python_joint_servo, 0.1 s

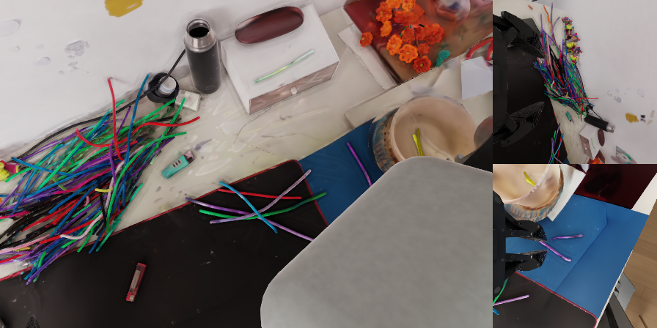R joints -54 -85 99 -142 69 -38 56, 136 -259 56, 4 3 -100, -38 93 1, 18. L joints 33 8 59 -140 0 45 -77, 266 444 216, 74 -31 -60, -37 -93 1, 92. Camera 160 70 905, 23 -11 -97, -44 -90 0
right.servo_j([-0.943, -1.476, 1.727, -2.480, 1.211, -0.665, 0.972])
right.gripper.move(0.018)
left.servo_j([0.573, 0.140, 1.033, -2.439, -0.006, 0.794, -1.336])
left.gripper.move(0.092)

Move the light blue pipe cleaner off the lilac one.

right.servo_j([-0.977, -1.330, 1.731, -2.393, 1.125, -0.613, 1.017])
